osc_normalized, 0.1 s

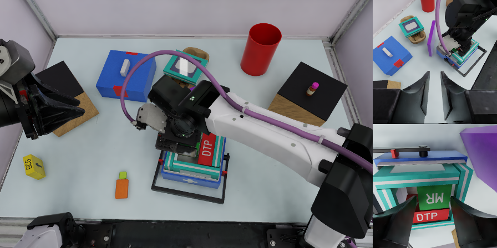R 252 8 117, 17 25 -95, 98 -16 13, 65. L 225 220 333, 54 -76 -37, -81 -58 0, 20. Camera 0 -2 707, 45 2 -89, 2 -100 -1

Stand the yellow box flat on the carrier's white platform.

[0.004, 0.004, 0.029, 0.000, 0.000, 0.000, -0.45, 0.000, 0.000, 0.000, 0.000, 0.000, 0.000, 0.55]
